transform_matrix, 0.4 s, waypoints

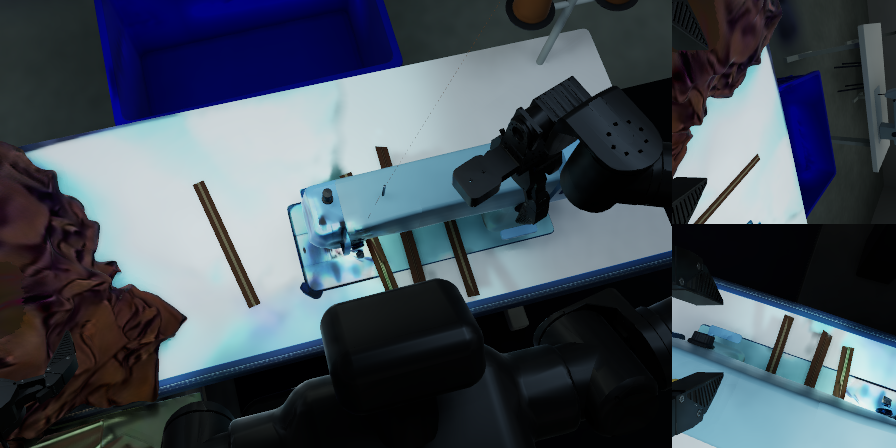R 281 -268 257, -10 -5 -99, 94 32 -11, 65. L 267 457 260, 77 -29 -57, -35 -94 0, 108. Camera -2 78 1252, 30 -8 -95, -25 -97 0
right matrix: -0.324 0.940 -0.103 0.281 0.946 0.321 -0.049 -0.268 -0.013 -0.113 -0.993 0.257; gripper: 0.065
left matrix: 0.529 -0.354 0.772 0.267 -0.200 -0.935 -0.292 0.457 0.825 0.000 -0.565 0.260; gripper: 0.108

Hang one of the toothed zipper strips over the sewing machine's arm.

right matrix: -0.793 0.609 -0.012 0.245 0.578 0.745 -0.332 -0.242 -0.194 -0.270 -0.943 0.200; gripper: 0.048
